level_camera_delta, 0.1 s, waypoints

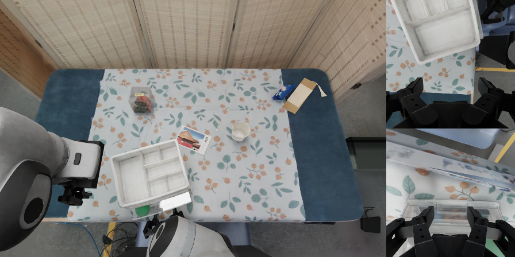R -105 795 2, -11 86 50, -96 3 -27, 53. L -273 546 93, -3 100 0, -1 0 -100, 85. Camera 864, -1 92 38, 100 1 0

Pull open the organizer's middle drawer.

R518499442501500500501
